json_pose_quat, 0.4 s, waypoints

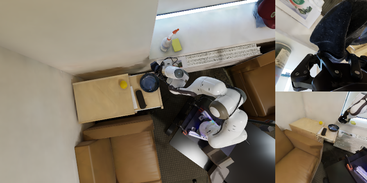R 672 -172 122, 45 -1 -89, 8 100 3, 63. Camera 624 148 1579, 5 -4 -100, -81 -58 -2
{"arm": {"position": [0.672, -0.172, 0.122], "rotation": [0.231, 0.042, 0.972, 0.004], "gripper": 0.063}}

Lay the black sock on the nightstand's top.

{"arm": {"position": [0.702, -0.046, 0.121], "rotation": [0.225, 0.050, 0.973, -0.008], "gripper": 0.023}}
